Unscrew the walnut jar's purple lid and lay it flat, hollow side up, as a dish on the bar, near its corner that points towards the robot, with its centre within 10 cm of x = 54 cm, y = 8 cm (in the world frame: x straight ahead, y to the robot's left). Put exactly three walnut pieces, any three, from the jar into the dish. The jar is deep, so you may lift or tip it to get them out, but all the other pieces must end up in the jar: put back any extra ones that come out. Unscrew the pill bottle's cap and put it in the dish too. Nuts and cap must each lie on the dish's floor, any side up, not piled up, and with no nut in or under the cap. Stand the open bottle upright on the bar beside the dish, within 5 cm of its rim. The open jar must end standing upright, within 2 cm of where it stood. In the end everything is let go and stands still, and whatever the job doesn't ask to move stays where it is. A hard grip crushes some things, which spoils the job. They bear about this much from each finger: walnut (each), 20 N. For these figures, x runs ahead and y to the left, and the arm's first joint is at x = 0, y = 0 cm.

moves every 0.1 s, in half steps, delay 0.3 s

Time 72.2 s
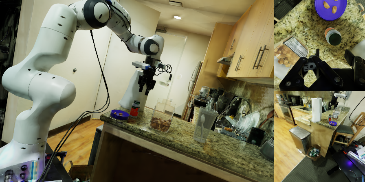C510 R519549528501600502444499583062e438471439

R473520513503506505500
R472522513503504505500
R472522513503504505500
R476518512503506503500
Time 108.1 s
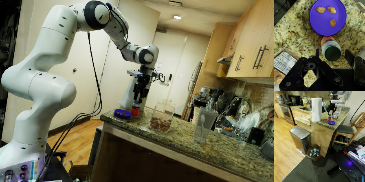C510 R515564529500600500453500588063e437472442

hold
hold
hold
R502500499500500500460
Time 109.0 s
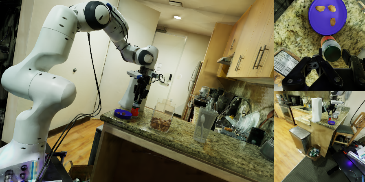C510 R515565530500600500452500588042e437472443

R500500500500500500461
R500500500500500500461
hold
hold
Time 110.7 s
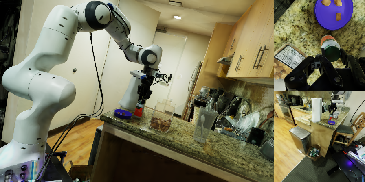C510 R521563527501600502452499588039e439473442

R507504498
R507502498
R505498497
R505498497
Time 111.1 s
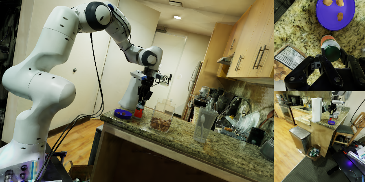C510 R521565527500600501452499588039e439473443

R505498497
R505498497
R505498497
R505498497
R504498499
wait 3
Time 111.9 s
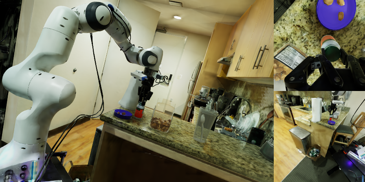C510 R522565526500600501452499588039e440473443

R496498499
R496498499
hold
hold
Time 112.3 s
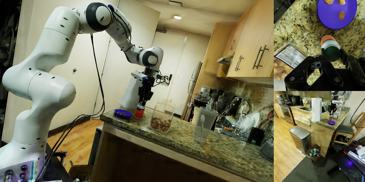C510 R522565526500600500452500588039e440473444

hold
hold
hold
R498504499
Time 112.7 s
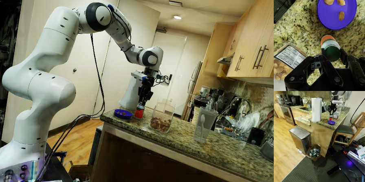C510 R522565526500600500452500588039e440474444

R498508499
R498508499
R498508499
R498506499500480500490
R500506500500460500490
R500506500500422500490
R500506500500392500490
R500506500500370500490
R501506498501358498490
R502506494501352498490
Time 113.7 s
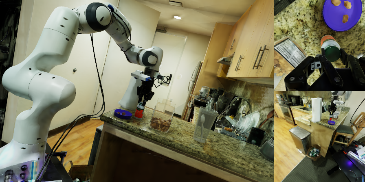C510 R522565527500600500427499568039e440474444

R502506494499350498490
R502506494499350496490
R502508494499348496490
R502508492501350496490
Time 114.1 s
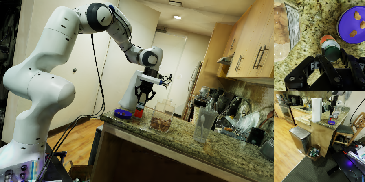C510 R522565527498600501400498501039e441474443

R502506492501352496490
R502508492502374494490
R500508492502394494490
R500508492502430494490
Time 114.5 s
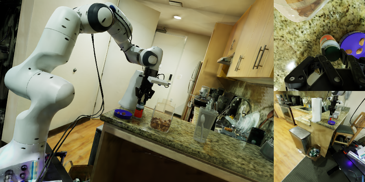C510 R522565527497600500427498431039e441473442

R498508491502460494490
R499508489500480494490
R499508489500490494490
R499508489500494494490
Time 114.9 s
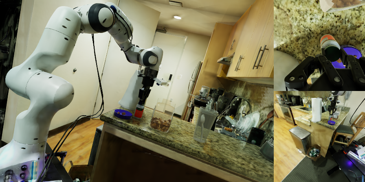C510 R522565528497600500462499408039e442473442

R499508489501496496490
R499506489
R499506489
R498506491
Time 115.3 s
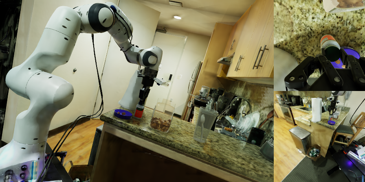C510 R522565528499600500465500406039e442473441

R500506494
R501506496
R501506498
R502506499
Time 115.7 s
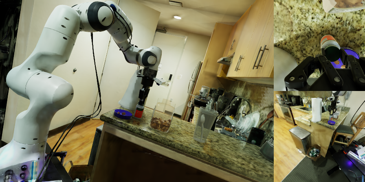C510 R522565527500600501466501406039e442472439

R502506499
R502506499
R502506499
R502506499
R502506499
R502506499
R502506499
R501502498
R501498498
R501492498
R501484498
R501472498
R501462498
R500456500
R499450502
R500454506
R502458507
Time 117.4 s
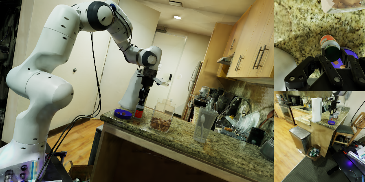C510 R522564526500600500466500406039e441472439

R502464509
R502468509
R504468509
R504472509
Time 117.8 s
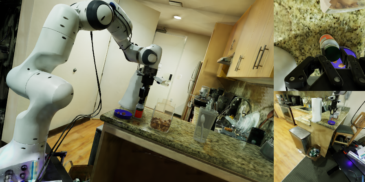C510 R521562525499600500466500406039e441471438

R502482507
R503492505
hold
R501504502
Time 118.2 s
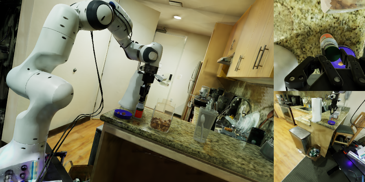C510 R521558526499600500467500406039e441471438

R501506502
R501506502
R501506502
R501504502
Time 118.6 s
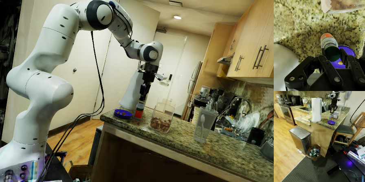C510 R521558526499600500466500406039e441471438

hold
hold
hold
hold
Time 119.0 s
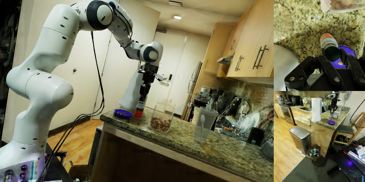C510 R521558526499600500466500406039e441471438

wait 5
R475502487500494500490
R451502474501488498490
R437502464501486498490
R429500456501484498490
R432498454502484499490
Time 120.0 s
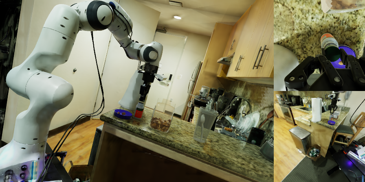C510 R520559526499600499467499406039e440471437

R440496454504486499490
R449498459504486499490
R456500465504488499490
R462500471503488497490
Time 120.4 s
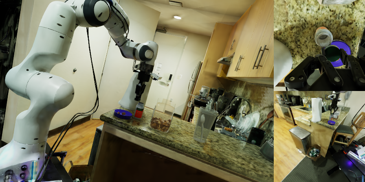C510 R512559523499600498472498404039e437469433

R471502476503490497490
R473502478503490497490
R473502478502490499490
R471500477502490499490
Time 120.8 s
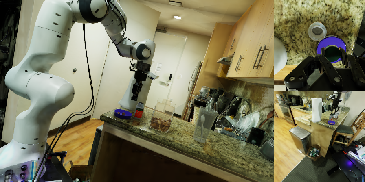C510 R509559520499600499474498403039e436467428

R473500478502490499490
R478498482503490497490
R482498483505490497490
R485500486505492497490
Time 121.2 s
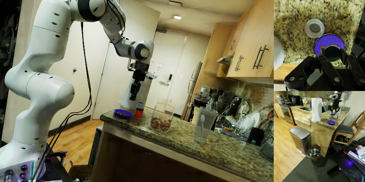C510 R506559519499600498476498403039e435466426

R487500486503492497490
R489500487502492499490
R489500489502492499490
R491500489502494499490
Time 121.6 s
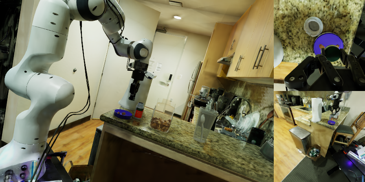C510 R505559518499600499476499403039e434466425

R494498490
R498498493
R501498496
R504500499
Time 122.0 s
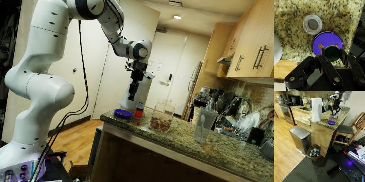C510 R504559517500600500479500402039e433465423

R506502502
R506502502
R503502503
R503502503
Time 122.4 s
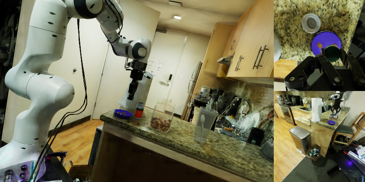C510 R504558516500600500480500402039e433465422

R501502504
R503502503
R503502503
R503502503
R503502503
R503500503
R503498503
R501498502
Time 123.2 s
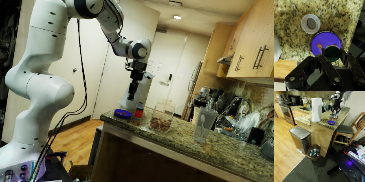C510 R504559516500600500480500402039e433465422

R501496502
hold
hold
hold
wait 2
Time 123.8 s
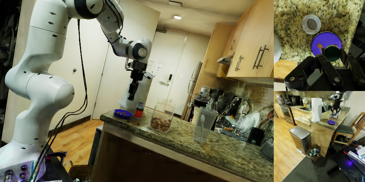C510 R504559517500600500480500402039e433465422

R500530500500502500490
R500560500500506500490
R500568500
R499586498499508502490
R497588497501510502490
R496584499503510503490
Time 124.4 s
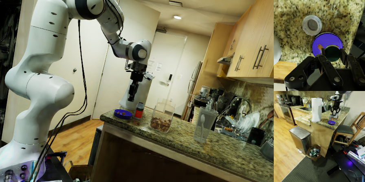C510 R505563517501600499479500402039e434466424

R494576498504510501490
R492554500504510501490
R490542499506508502490
R488534499505506504490
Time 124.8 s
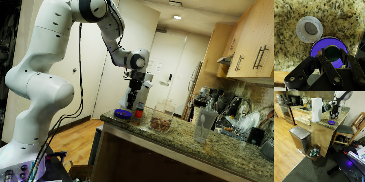C510 R506576517501600498478498403039e435467429

R488530499505506504490
R488528497505506504490
R490524497505506504490
R490524497506504502490
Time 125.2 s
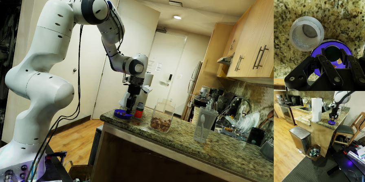C510 R506581517501600498476498403039e436468432

R490522497506504502490
R488522497506504502490
R488518497503504503490
R488516497503504503490
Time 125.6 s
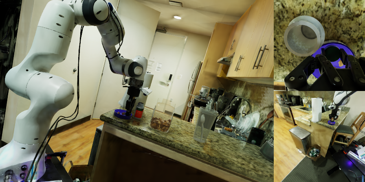C510 R506584517501600498476498403039e437468433

R488510499505504504490
R490506499505504504490
R490504499505504504490
R490504499
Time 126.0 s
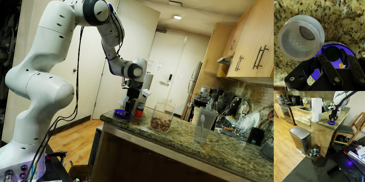C510 R506586517501600498476498403039e437469434

R490504497
R492504498
R493502496
R493500496
